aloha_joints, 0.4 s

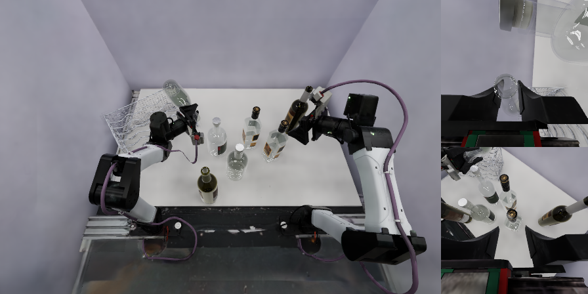R joints -5 64 73 -49 -43 -30, 288 -229 295, 62 63 -47, 71 -71 0, 64. L joints -10 90 41 47 43 83, 430 141 219, 61 -79 -4, -14 -5 -99, 35. Camera -112 44 853, 50 -1 -87, -1 -100 0
[-0.174, 1.579, 0.723, 0.817, 0.746, 1.454, 0.42, -0.095, 1.118, 1.280, -0.858, -0.742, -0.522, 0.76]

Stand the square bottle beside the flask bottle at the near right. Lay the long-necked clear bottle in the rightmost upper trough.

[-0.168, 1.574, 0.707, 0.885, 0.732, 1.579, 0.00, -0.095, 1.118, 1.280, -0.858, -0.742, -0.522, 0.76]
